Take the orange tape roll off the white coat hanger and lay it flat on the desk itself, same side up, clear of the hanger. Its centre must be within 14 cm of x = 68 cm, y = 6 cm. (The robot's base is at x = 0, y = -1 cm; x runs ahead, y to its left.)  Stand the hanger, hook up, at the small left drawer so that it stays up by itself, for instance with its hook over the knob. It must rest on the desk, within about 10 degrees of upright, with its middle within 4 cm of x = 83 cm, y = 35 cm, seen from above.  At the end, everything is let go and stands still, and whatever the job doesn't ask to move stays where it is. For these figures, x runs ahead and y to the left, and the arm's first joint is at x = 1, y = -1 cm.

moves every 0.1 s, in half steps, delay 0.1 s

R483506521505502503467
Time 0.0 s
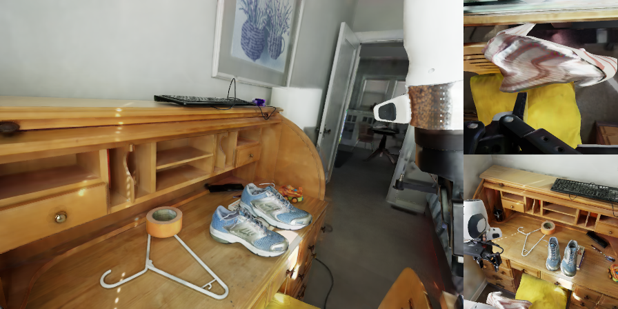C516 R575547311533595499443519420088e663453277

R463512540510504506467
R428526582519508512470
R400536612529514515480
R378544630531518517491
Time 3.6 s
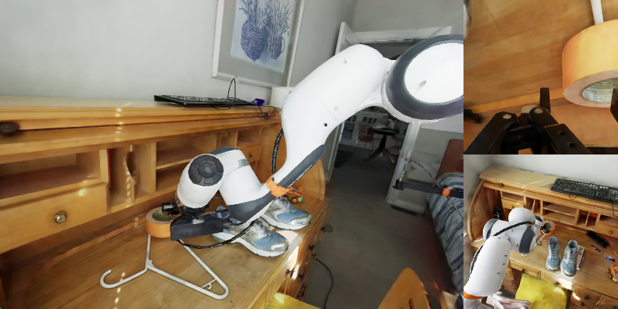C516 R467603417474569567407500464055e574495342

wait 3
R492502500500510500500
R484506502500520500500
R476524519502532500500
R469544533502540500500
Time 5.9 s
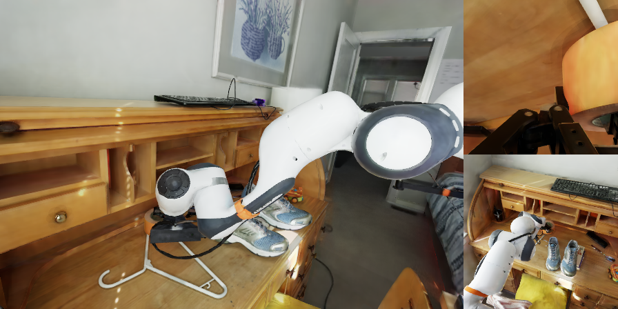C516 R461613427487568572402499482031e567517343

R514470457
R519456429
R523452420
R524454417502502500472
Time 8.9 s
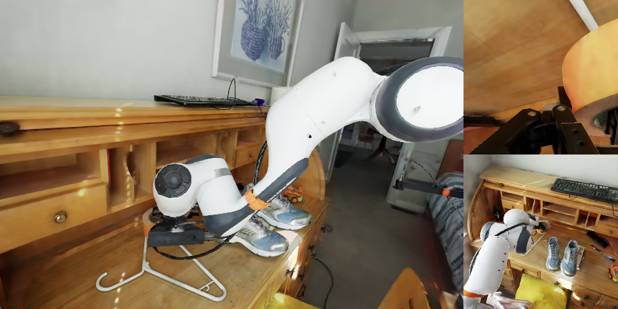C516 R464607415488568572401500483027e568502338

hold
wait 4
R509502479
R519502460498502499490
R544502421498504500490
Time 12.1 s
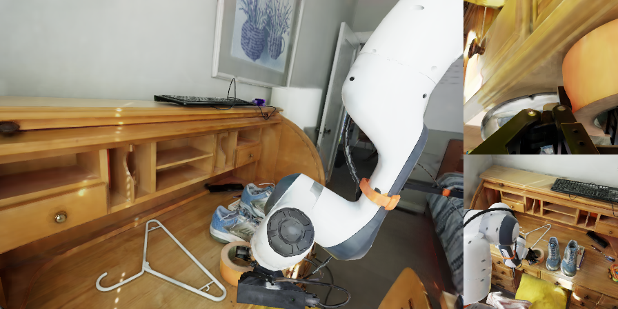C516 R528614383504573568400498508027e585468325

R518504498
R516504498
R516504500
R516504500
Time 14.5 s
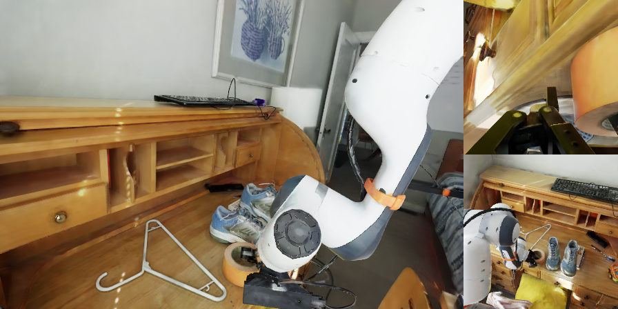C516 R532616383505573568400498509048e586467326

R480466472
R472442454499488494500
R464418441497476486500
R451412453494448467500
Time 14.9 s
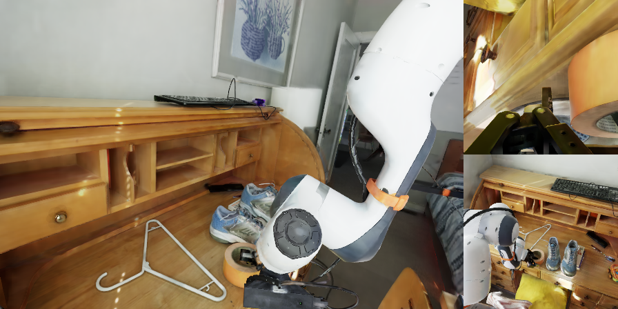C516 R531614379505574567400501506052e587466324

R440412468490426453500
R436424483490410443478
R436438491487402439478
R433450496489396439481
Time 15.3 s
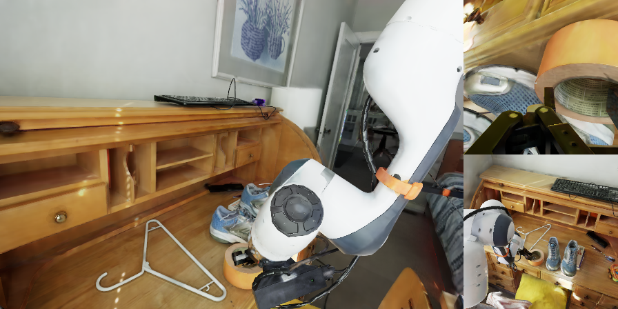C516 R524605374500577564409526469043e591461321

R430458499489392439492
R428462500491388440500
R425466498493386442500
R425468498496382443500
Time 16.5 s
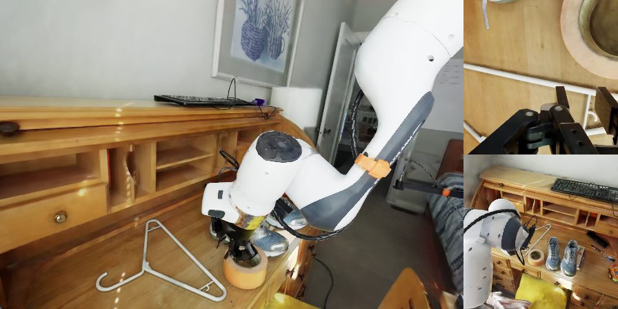C516 R502599370481589540574540446030e593463328

R406504503514370467500
R400506503515370471500
R396508504518370475500
R389512503519368479500
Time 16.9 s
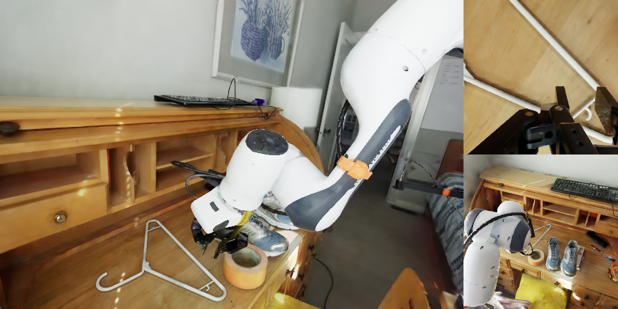C516 R493601370475591532597524506030e592468335

R385516502520368482500
R377518504521370486500
R371522506524370488500
R380520508521388493500
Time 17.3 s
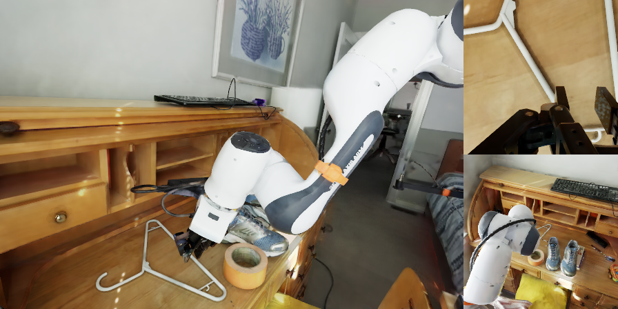C516 R481605368469592523575509565030e590476344

R391518509519408495500
R420510512512444499500
R444502514505474503500
R462494514502492501500
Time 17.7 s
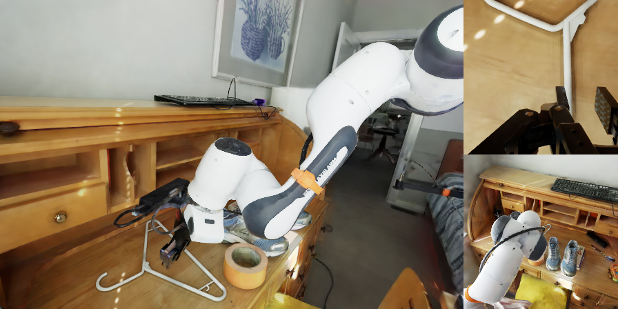C516 R470608368464592515538500592030e587486351

R472488513
R478486512
R480486511
R484488510
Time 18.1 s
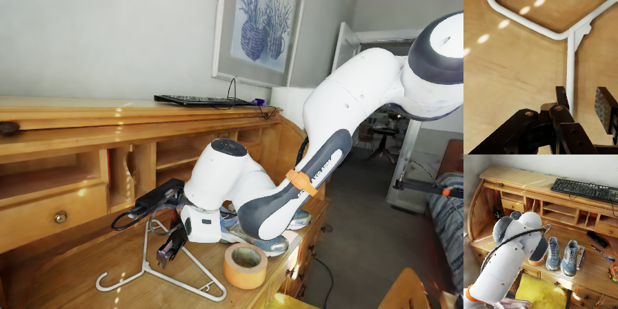C516 R467608368463592515535499594030e587488352

R489494507
R495500503
hold
hold
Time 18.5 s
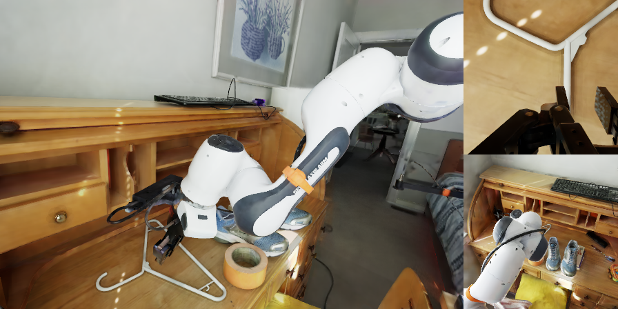C516 R465607370463592515537499593030e586489352

hold
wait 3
R498508500
R494518501
R483542506
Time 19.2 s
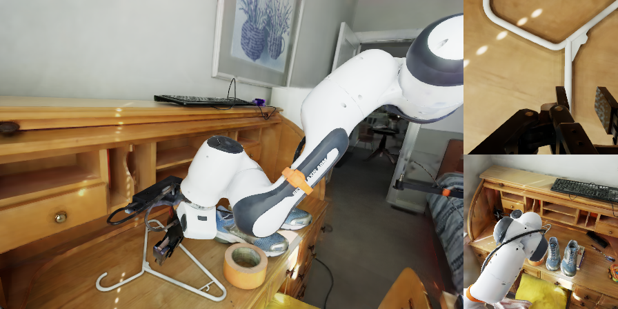C516 R465608369463592515537500593030e586490352

R474562511
R470570512
R468570512
R472556511
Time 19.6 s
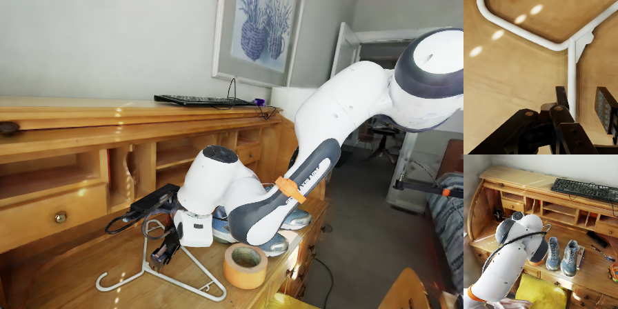C516 R464615370464592514537501593030e584495353

R476542510
R482528511505498505500
R486518510505498505500
R489512507505498503500
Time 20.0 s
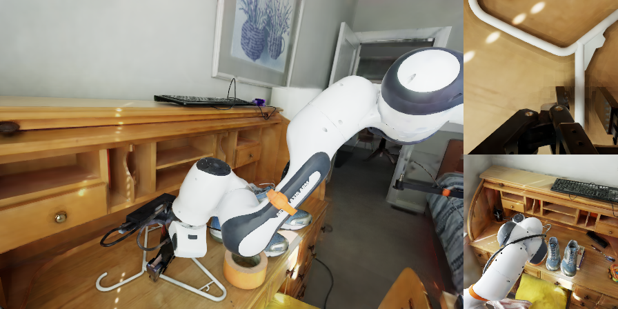C516 R462621371464592513537501593030e581501354

R493510504
R495512503
R495512503
R497512503
R496510501
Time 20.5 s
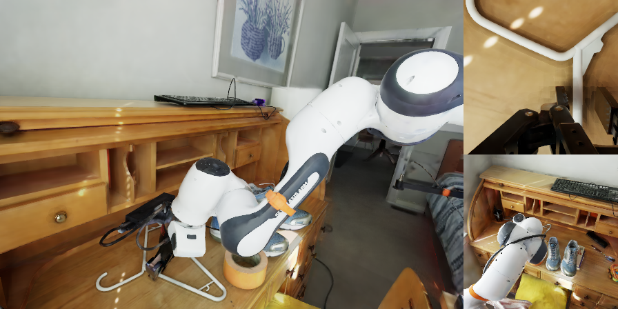C516 R461621371464592514537501593030e580501354

R498510500
R500500500
hold
hold
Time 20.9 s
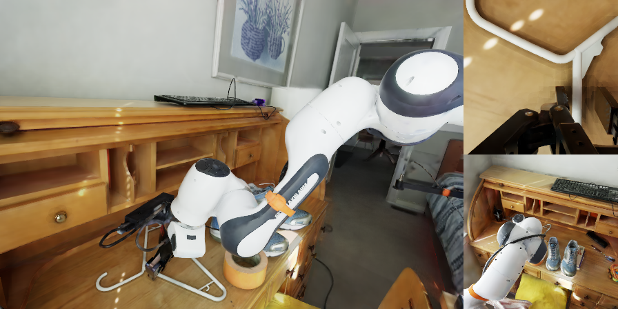C516 R460621372463592514536500593030e580501353

hold
hold
hold
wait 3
R502500500500502498470
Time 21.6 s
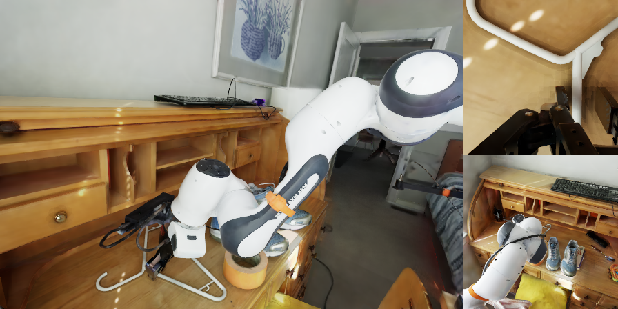C516 R460621372463592515536500593030e580501353

R502502500500502498470
R502502500500500498473
R505502505500502498483
R506502507500502498493
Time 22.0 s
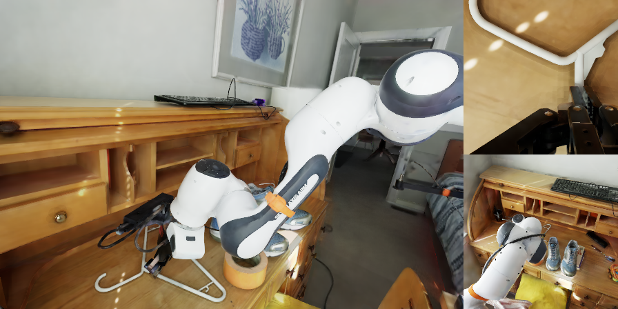C516 R460621371462591514536500593007e580501353

R506502507500502498493
R505482497500500498493
R505460486
R500438444
R494414404
R488400379499510502493
R487396375500518506493
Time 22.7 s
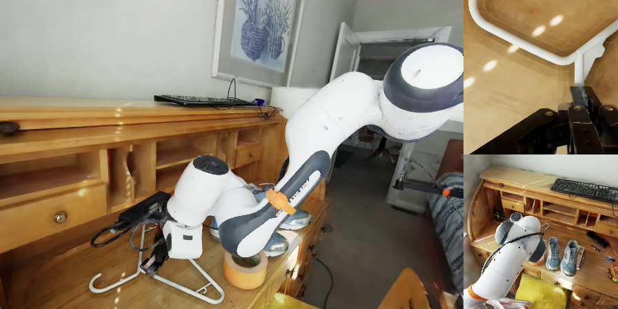C516 R458616365462591514537502593007e579498351

R494408403500536515493
R501424438499548521493
R506438466501554527493
R504444474500556533493
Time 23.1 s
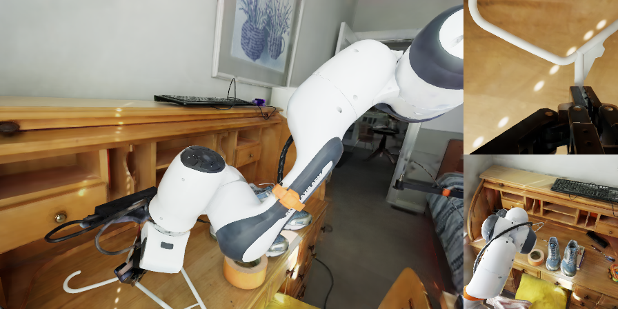C516 R454607351459589520554506584007e576489341

R502446475501556537493
R497446472500556539493
R492440467501560543493
R490438469504564547493
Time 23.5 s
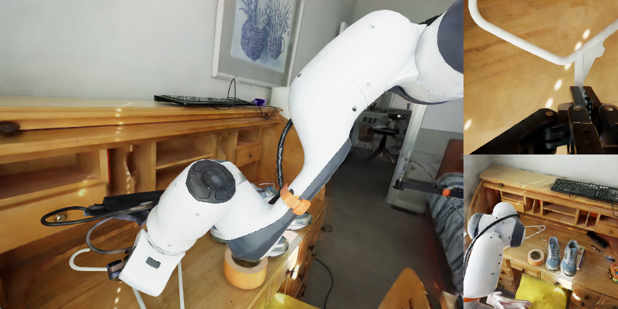C516 R453603350452581535574516565007e573484330

R489436472510564549493
R487436472513562550493
R485436475516554554493
R484438477516548554493
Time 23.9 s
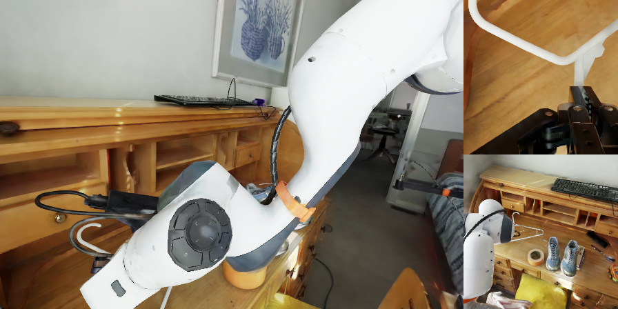C516 R450597347450566556586534538007e570481320

R481442482519536557493
R475448484519528559493
R471458485519514559493
R467470484517504558493
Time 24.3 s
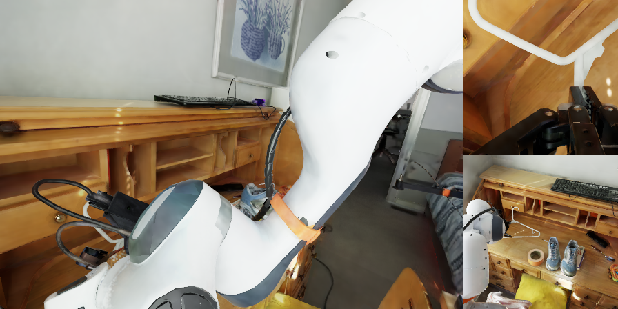C516 R446588346447543573579555525007e568482311

R461480485512490557493
R459488484510482555493
R456496482506474554493
R458504480503470551493
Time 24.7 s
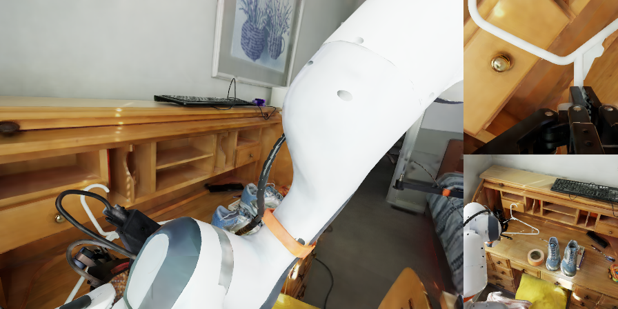C516 R440584345435519573559574533007e564486307

R456518472498466550493
R452528467496462549493
R456536466494466541493
R461540467494472533493
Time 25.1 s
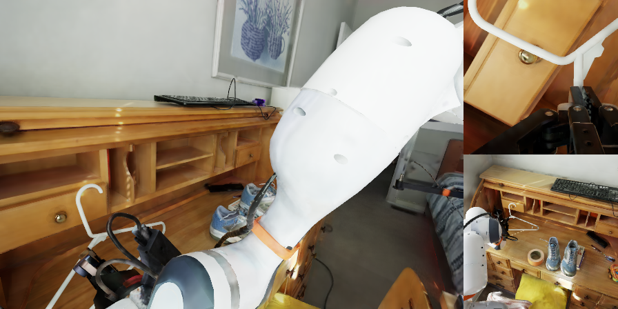C516 R435586343420500561531586541007e561493307

R470528472495482520493
R478516477497490511493e488528485
R485504481497494505493e494514483
R490498484
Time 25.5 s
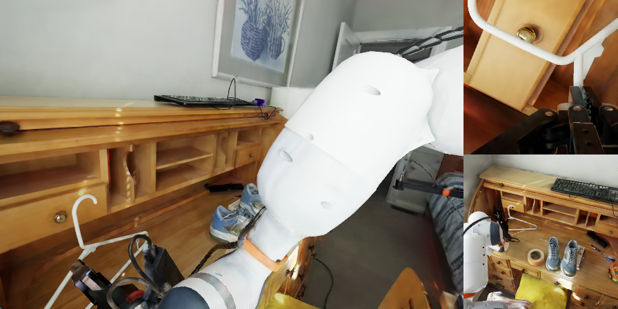C516 R431590341416492554518589541007e558500307

R495500487
R498504490
R499506494
R499506496
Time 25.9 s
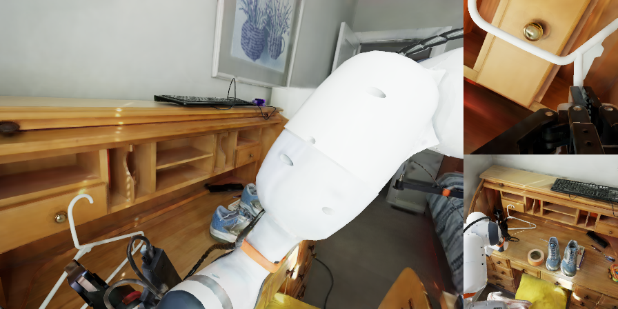C516 R430589340415491552516589542007e558500305

R500506498
R500506498
R500504498
hold
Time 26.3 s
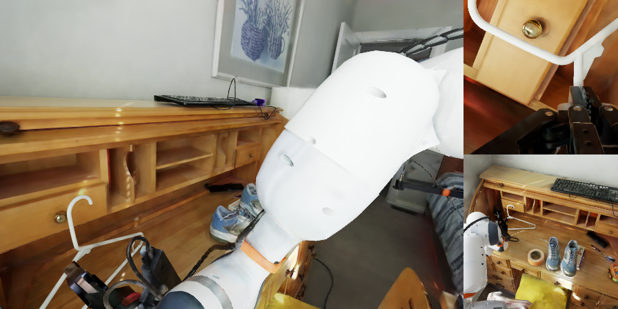C516 R430590339415492552517590541007e558500305

hold
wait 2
R490500502
R483500504
R461502510502500501493
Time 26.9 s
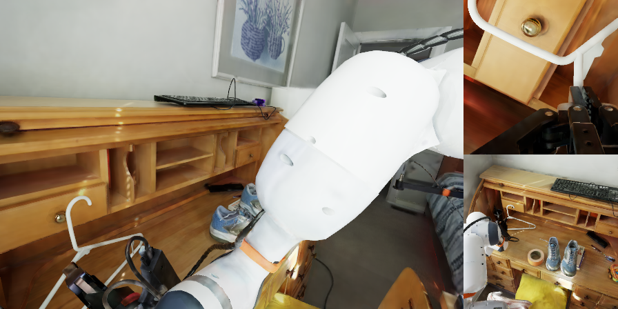C516 R430590339415492552517590541007e558500305

R444506514e484552487
R436512516e482564484
R436516514
R448520507
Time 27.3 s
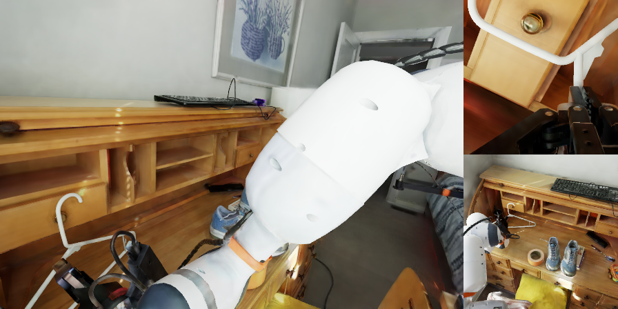C516 R423590341415492551516590541007e556505305

R460524506
R475524508
R486520510506504500493e492538485
R492512508506504499493e494526485
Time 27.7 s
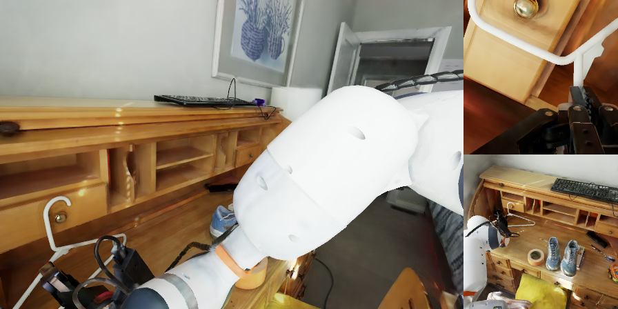C516 R418592341414491551515590541007e555511304

R495508505504504499493
R497504503
R499504504
R500504508
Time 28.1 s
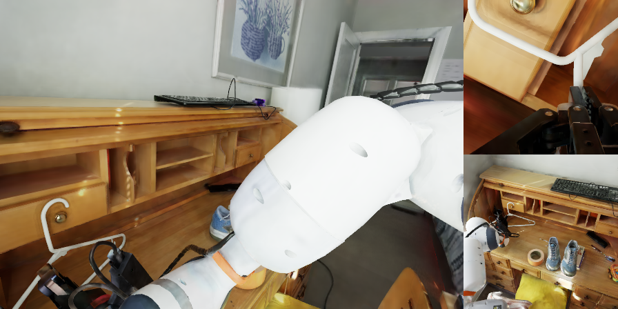C516 R417593341415490551515590542007e554514302

R502504510
R502504508
R501504504
R501502504
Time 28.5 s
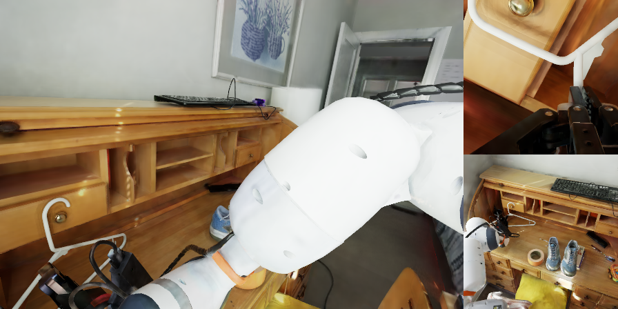C516 R417593342415490552515590541007e554514302

R501502504
R500502502
R500502502
hold
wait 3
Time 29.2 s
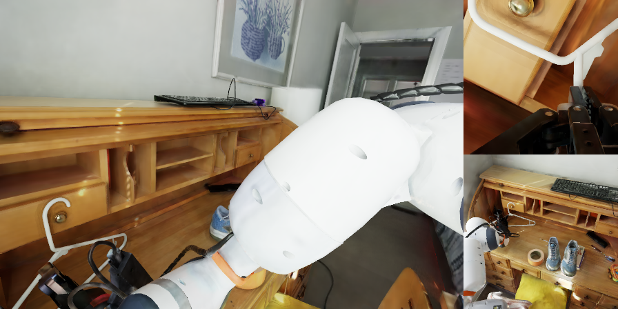C516 R417593342415490552516589542007e554514302

hold
hold
R502502501500500500525
R500500502500500500525
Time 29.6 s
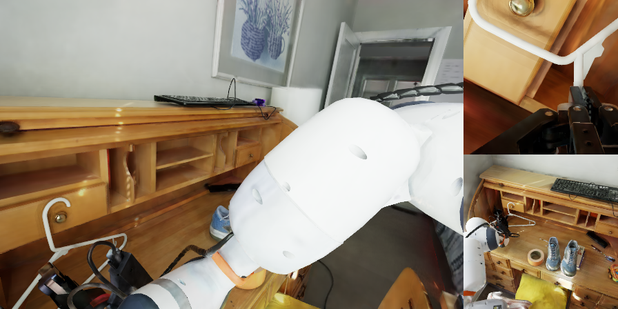C516 R417593342415490552516589542007e554514302

R500500502500500500524
R500496500498500500514
R512490489499500502505
R526488479e506468474
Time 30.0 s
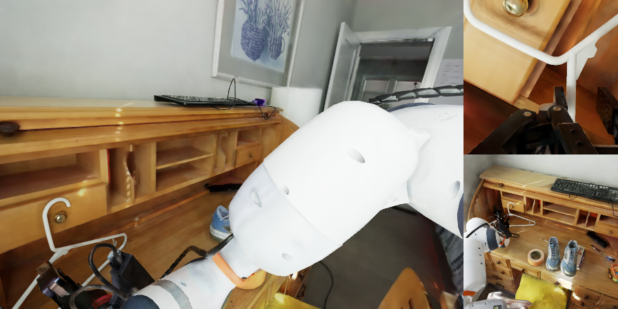C516 R417595342415491552517589543032e554515301

R558480461e512434460
R588468441
R594456441
R592448450
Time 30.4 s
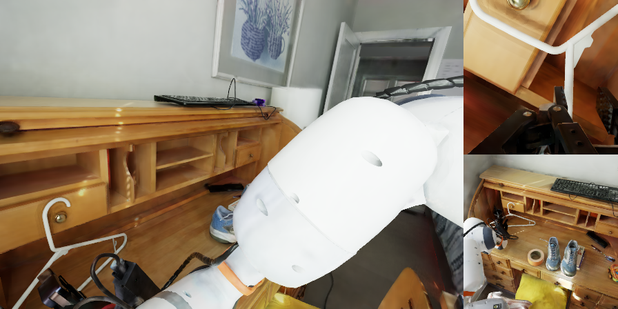C516 R422595338416491553517589543032e555512298

R571450472
R553458489
R541466498
R531474500
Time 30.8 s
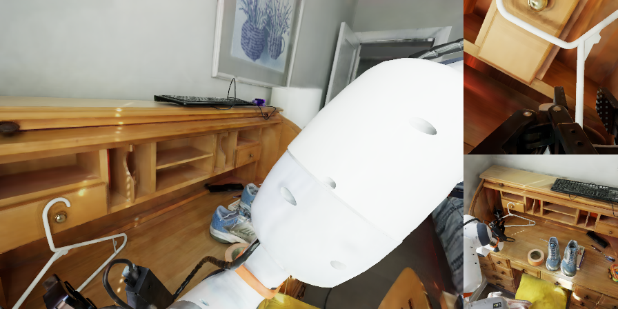C516 R428592333415491553518588543032e557503295

R526478497
R523478494
R521484493
R519492493
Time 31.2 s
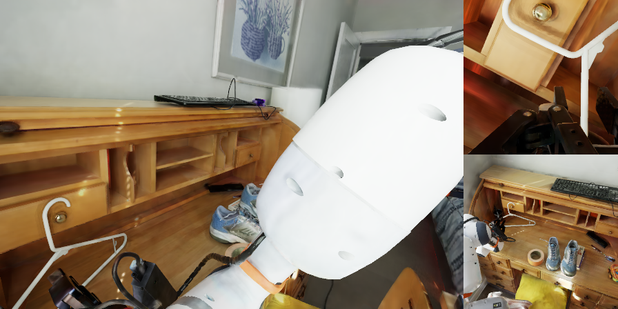C516 R430589333416490553516589542032e557501295

R514500497
R508504498
R500504500
R496504501
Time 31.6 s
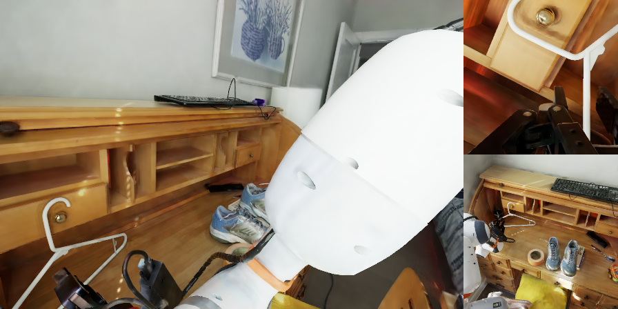C516 R433588333416490553516589542032e558499294

R494502500
R494502500
R493502498
R493502498
R494502500
R494502500
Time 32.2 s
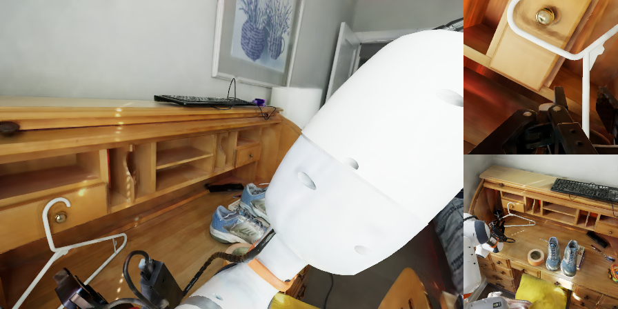C516 R433588333415490553516589542032e558499294

R496502501
R496502501
R496504501
R496504501
R498504500
R498506500
R498506500
R498504500
hold
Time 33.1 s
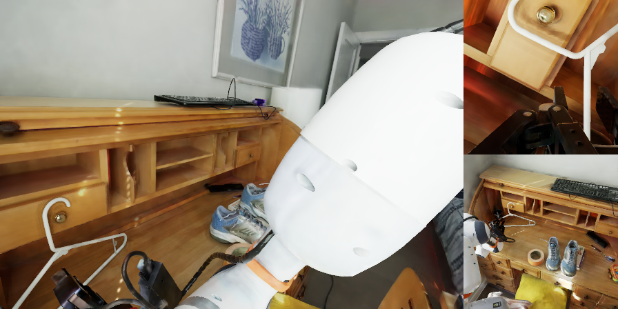C516 R432589333415490552516589542032e558499294

hold
hold
hold
hold
